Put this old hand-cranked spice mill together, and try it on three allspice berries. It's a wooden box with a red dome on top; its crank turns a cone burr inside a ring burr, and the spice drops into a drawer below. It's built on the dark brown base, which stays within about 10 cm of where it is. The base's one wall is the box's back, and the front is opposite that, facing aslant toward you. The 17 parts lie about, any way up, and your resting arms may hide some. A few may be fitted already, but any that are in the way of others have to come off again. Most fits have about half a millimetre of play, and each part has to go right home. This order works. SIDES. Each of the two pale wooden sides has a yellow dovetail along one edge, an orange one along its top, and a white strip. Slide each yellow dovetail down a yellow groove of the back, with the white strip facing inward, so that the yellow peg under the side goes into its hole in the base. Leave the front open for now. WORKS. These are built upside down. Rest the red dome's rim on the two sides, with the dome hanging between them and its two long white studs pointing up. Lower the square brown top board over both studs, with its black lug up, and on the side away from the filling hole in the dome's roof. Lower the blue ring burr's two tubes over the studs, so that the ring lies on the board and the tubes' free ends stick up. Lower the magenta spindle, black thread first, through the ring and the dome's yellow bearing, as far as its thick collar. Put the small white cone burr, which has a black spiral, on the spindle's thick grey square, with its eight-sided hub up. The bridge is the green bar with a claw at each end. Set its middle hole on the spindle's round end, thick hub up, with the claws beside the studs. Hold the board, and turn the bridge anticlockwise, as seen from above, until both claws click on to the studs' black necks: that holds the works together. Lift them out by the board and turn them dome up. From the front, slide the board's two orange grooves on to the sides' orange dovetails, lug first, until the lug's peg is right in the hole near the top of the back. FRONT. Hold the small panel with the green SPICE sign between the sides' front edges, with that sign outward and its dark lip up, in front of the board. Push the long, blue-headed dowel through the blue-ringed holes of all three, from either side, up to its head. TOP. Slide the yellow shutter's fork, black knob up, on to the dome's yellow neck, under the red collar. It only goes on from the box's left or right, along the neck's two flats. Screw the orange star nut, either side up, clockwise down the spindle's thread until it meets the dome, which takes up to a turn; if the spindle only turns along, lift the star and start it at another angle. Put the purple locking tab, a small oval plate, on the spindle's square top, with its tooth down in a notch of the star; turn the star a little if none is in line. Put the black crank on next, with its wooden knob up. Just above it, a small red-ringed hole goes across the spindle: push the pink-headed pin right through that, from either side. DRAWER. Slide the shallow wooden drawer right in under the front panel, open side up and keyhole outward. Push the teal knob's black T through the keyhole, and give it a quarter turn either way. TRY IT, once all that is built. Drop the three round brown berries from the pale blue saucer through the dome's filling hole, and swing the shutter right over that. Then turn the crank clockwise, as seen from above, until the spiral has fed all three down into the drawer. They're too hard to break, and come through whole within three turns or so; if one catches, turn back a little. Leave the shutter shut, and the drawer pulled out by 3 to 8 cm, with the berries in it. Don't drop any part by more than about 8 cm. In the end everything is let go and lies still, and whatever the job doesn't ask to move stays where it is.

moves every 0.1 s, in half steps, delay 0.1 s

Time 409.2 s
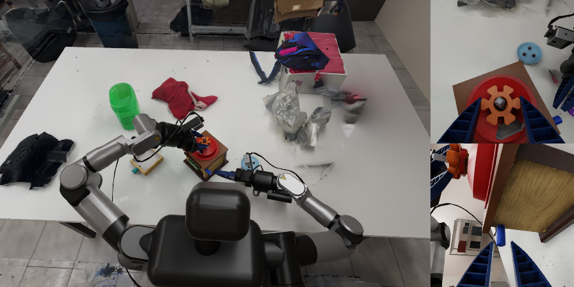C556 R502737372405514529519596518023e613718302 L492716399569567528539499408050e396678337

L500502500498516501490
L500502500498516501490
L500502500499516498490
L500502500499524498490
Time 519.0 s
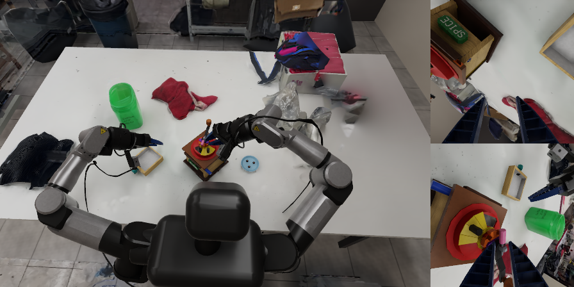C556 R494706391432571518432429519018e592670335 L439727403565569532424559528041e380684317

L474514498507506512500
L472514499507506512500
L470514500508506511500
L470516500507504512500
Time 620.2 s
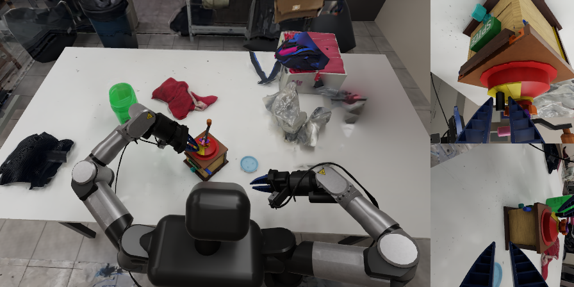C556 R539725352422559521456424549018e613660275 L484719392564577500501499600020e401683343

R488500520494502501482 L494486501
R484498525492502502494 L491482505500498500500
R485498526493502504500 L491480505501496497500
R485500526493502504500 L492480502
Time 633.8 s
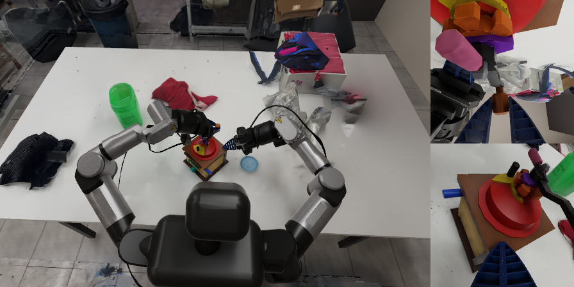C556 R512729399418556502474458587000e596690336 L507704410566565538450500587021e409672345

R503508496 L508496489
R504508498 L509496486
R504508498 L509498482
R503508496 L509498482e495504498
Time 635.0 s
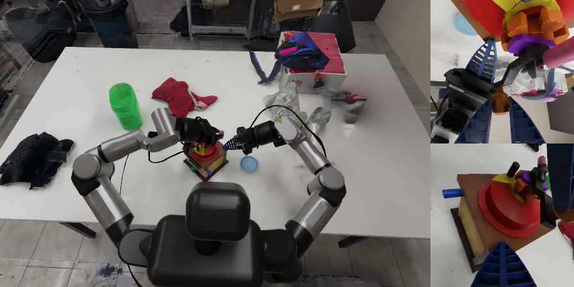C556 R512729399418556502474458587000e596690336 L510704400566565538450500587021e407670343

R503508496 L500498479
R504508498 L500498479
R504508498 L501500484
R503508496 L499500485
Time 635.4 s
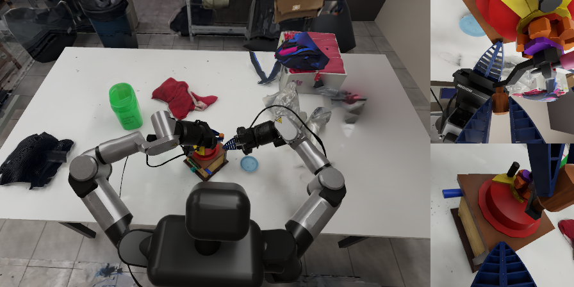C556 R512729399418556502474458587000e596690336 L510704397566565538450500587021e405670341

R503508496 L495500482
R504508498 L494500480
R504508498 L496500480
R503508496 L498500483
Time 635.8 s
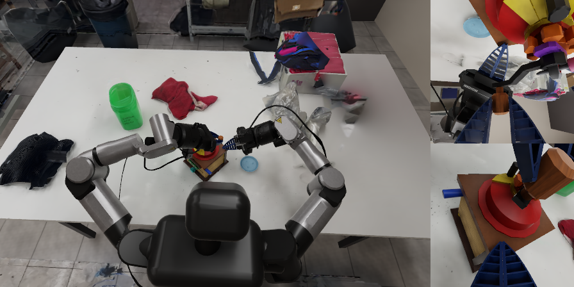C556 R512729399418556502474458587000e596690336 L509704393566565538450499587021e403669340

R503508496 L496500484e489508497
R504508498 L492500481e487510493
R504508498 L490500481
R503508496 L490500481
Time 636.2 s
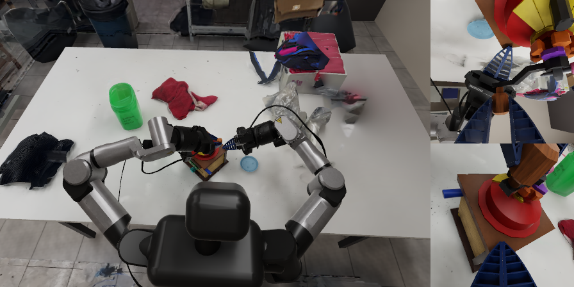C556 R512729399418556502474458587000e596690336 L508704390566565539450499587021e401670339

R503508496 L493502486
R504508498 L491502487
R504508498 L488502486
R503508496 L487502484
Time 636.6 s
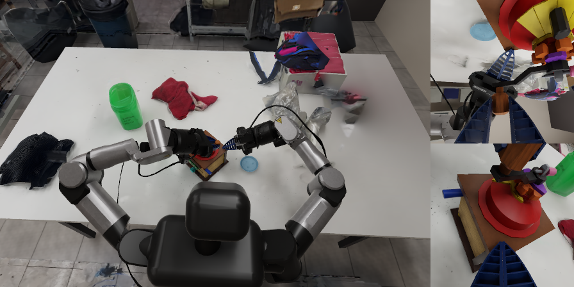C556 R512729399418556502474458587000e596690336 L506704388566564539450499587021e399670337

R503508496 L487500484
R504508498 L488502486
R504508498 L487502489
R503508496 L486502487
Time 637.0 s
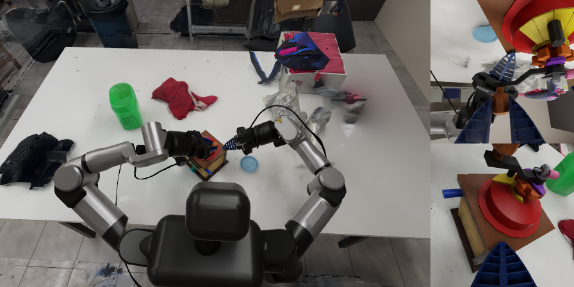C556 R512729399418556502474458587000e596690336 L503703385566564539450499587021e396669334

R503508496 L484502488
R504508498 L483502489
R504508498 L485502490
R503508496 L486504491
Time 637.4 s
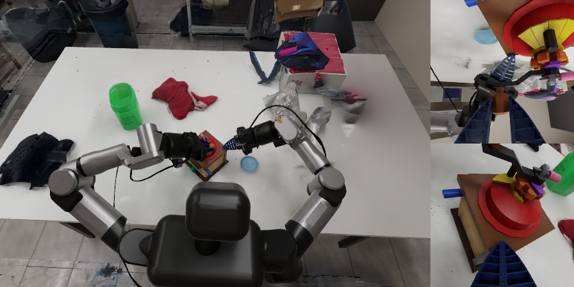C556 R512729399418556502474458587000e596690336 L500703383566564539450499587021e394669331

R503508496 L485504492
R504508498 L482504491
R504508498 L480504492
R503508496 L485504492
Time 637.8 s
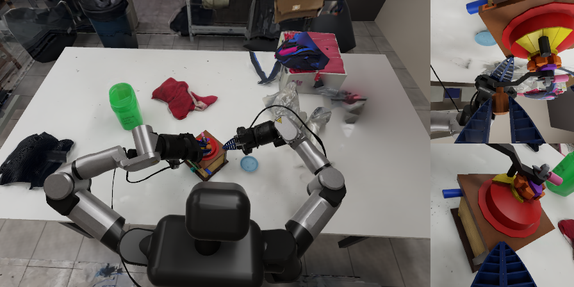C556 R512729399418556502474458587000e596690336 L497703382566564539450499587021e391670328

R503508496 L484504495
R504508498 L482504496
R504508498 L480504497
R503508496 L480504497
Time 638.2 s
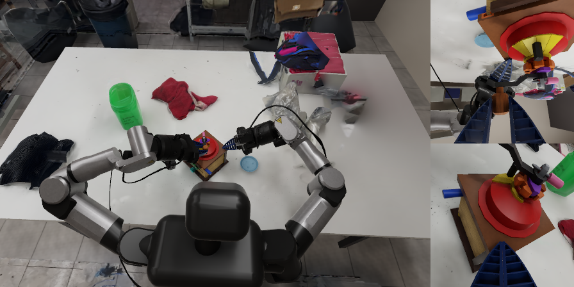C556 R512729399418556502474458587000e596690336 L494703382566564539450499587021e389670326

R503508496 L483504498
R504508498 L484504499
R504508498 L482504500
R503508496 L479504502
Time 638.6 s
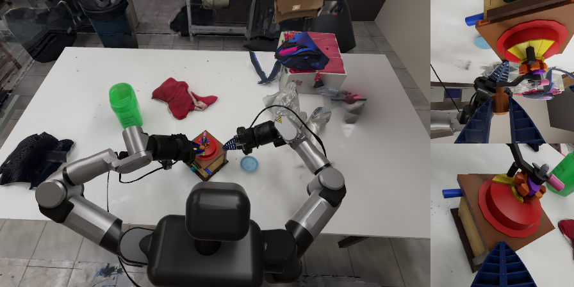C556 R512729399418556502474458587000e596690336 L490703381566564539451499587021e387670323

R503508496 L480504504
R504508498 L483504502e492512493
R504508498 L484504504
R503508496 L483504507
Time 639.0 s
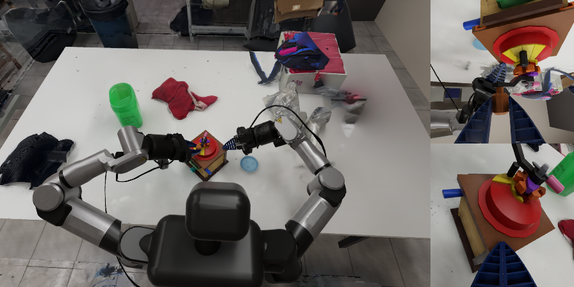C556 R512729399418556502474458587000e596690336 L487703382566564539451499587021e386671321

R503508496 L480504509
R504508498 L480504509
R504508498 L483504507
R503508496 L484504508
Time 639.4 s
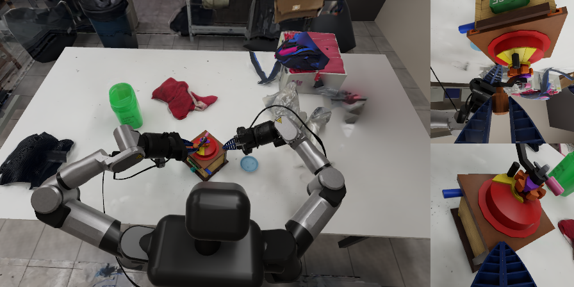C556 R512729399418556502474458587000e596690336 L484703384566564538451499587021e385672320

R503508496 L483504511
R504508498 L482504512
R504508498 L483504511
R503508496 L487504509
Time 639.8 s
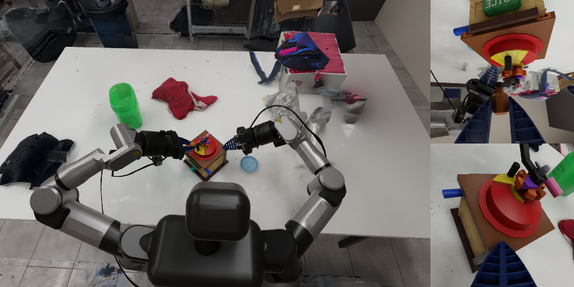C556 R512729399418556502474458587000e596690336 L481703386566564539451499587021e384672319

R503508496 L488504511
R504508498 L487504514
R504508498 L488502516
R503508496 L490502515
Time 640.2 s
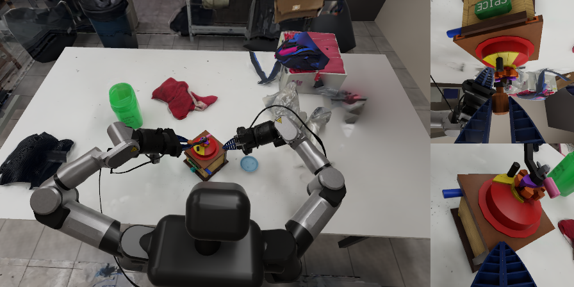C556 R512729399418556502474458587000e596690336 L478703389566564539450499587021e384673319

R503508496 L492502511
R504508498 L493502513
R504508498 L492502515
R503508496 L493502517
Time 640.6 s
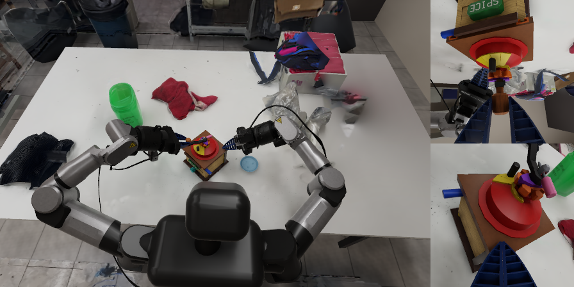C556 R512729399418556502474458587000e596690336 L476703391566565539450499587021e384673320

R503508496 L493502517
R504508498 L495502512
R504508498 L496502514
R503508496 L498502517
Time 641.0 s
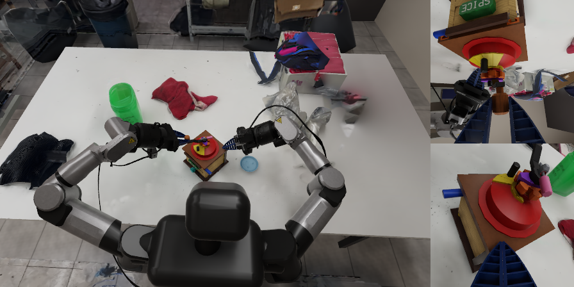C556 R512729399417556502474458587000e596690336 L475703395566565539450499587021e385674321

R503508496 L497502520
R504508498 L499502519
R504508498 L499502514
R503508496 L501500515
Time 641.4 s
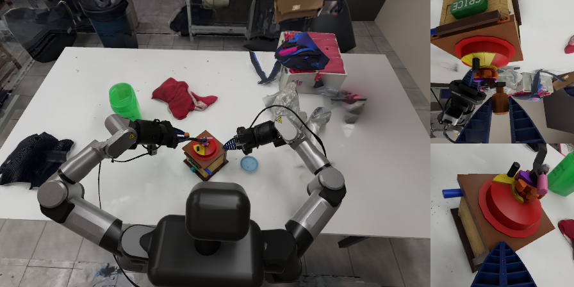C556 R512729399417556502474458587000e596690336 L474704398566565538450499587021e386675324

R503508496 L500500518
R504508498 L501500520e508516519
R504508498 L504500520e509516520
R503508496 L504500516
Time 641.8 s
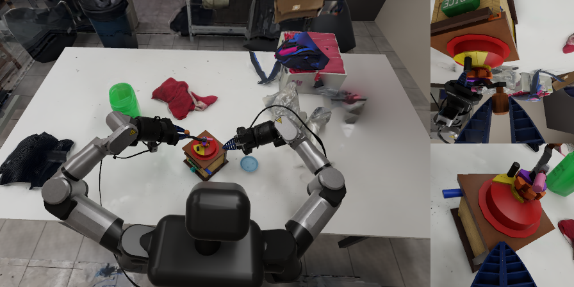C556 R512729399417556502474458587000e596690336 L474704402566565538450499587021e387676327

R503508496 L503500514
R504508498 L505500518
R504508498 L508500519
R503508496 L508498519
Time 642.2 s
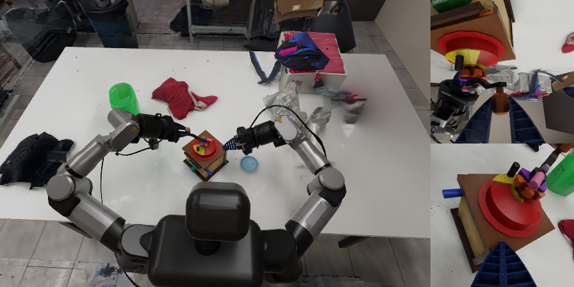C556 R512729399417556502474458587000e596690336 L475704405566565538450500587021e389678330

R503508496 L506498515
R504508498 L507500514
R504508498 L510500515
R503508496 L513500516
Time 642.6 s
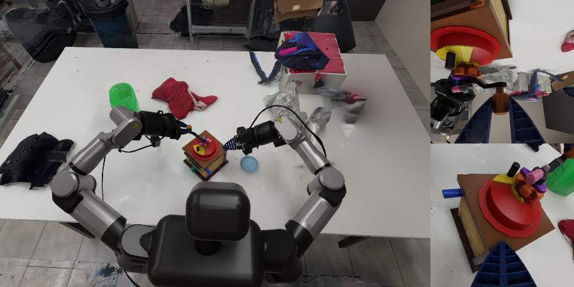C556 R512729399417556502474458587000e596690336 L476704408566565538450500587021e391678332

R503508496 L513498516
R504508498 L509498513
R504508498 L511498512
R503508496 L514500513
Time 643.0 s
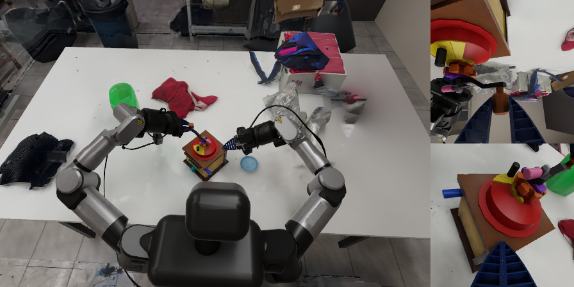C556 R512729399417556502474458587000e596690336 L478704411566565538450500587021e394679335

R503508496 L516500514
R504508498 L516498514
R504508498 L512498510
R503508496 L514498509
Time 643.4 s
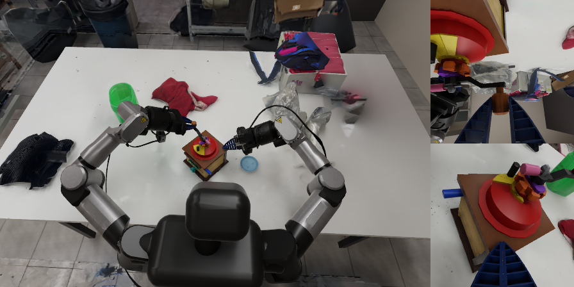C556 R512729399417556502474458587000e596690336 L481704413566565538450500587021e396679338

R503508496 L516498509
R504508498 L519498510
R504508498 L519498510
R503508496 L515498508
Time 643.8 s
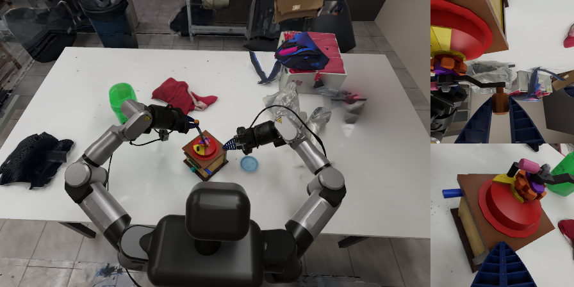C556 R512729399417556502474458587000e596690336 L484704416566565538450500587021e399679340

R503508496 L516498505
R504508498 L516498505e511510512
R504508498 L521498505e514510513
R503508496 L521498505
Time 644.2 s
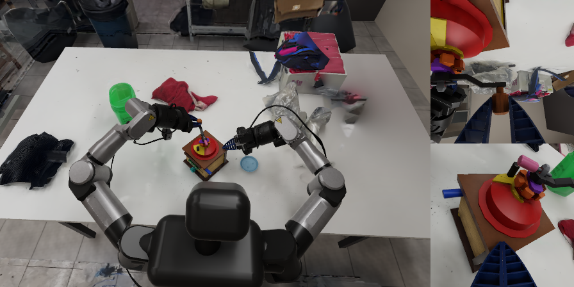C556 R512729399417556502474458587000e596690336 L487704417566565538450499587021e401680342

R503508496 L516498505
R504508498 L517496502
R504508498 L521496500
R503508496 L523496501
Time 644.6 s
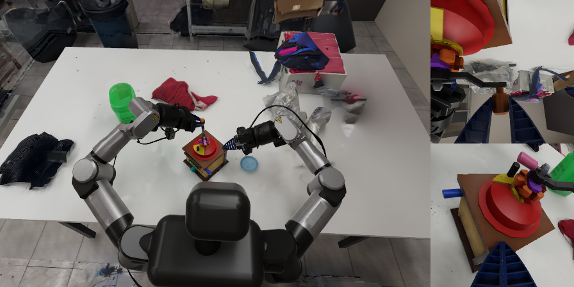C556 R512729399417556502474458587000e596690336 L490704417566565538450500587021e403680344

R503508496 L523498501
R504508498 L518498500
R504508498 L517496498
R503508496 L519496497
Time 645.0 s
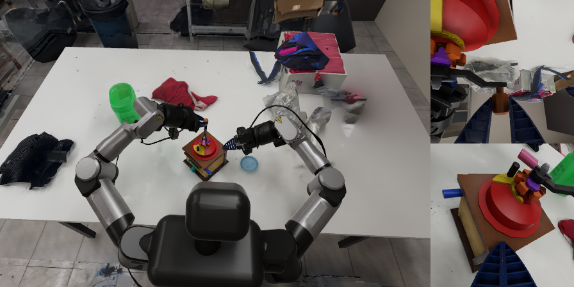C556 R512729399417556502474458587000e596690336 L494704417566565538450500587021e405680345

R503508496 L524498494
R504508498 L524498494
R504508498 L520498496
R503508496 L518496495
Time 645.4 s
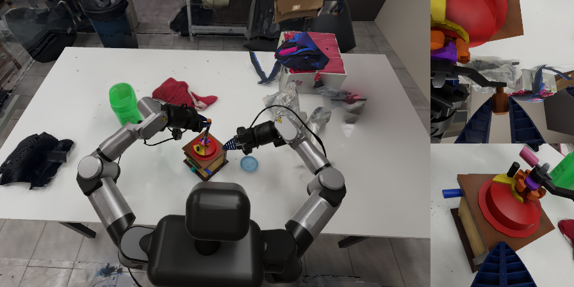C556 R512729399417556502474458587000e596690336 L498704417566565538450500587021e407680346

R503508496 L519496492
R504508498 L521498489
R504508498 L521498489
R503508496 L518498491
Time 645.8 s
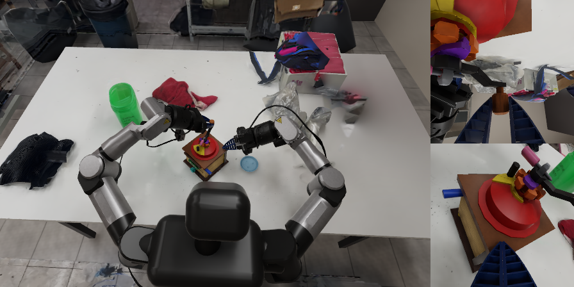C556 R512729399417556502474458587000e596690336 L500704415566565538450500586021e408679347

R503508496 L517498489
R504508498 L517498489
R504508498 L518498486
R503508496 L519498485e505506504
